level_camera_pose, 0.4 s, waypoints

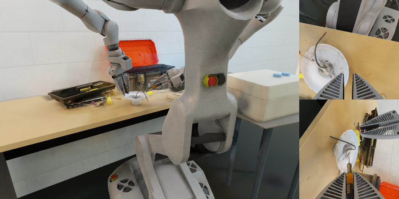R 27 303 1065, -81 45 38, -45 -89 11, 14. L -133 319 1008, 17 97 17, -68 24 -69, 18. Camera 406, 0 34 94, 100 0 0
R507576516419545538455411511014 L467580502517597517432524431018

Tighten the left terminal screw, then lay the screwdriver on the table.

R507576516419545538455411511000 L468587503517597517432524430020
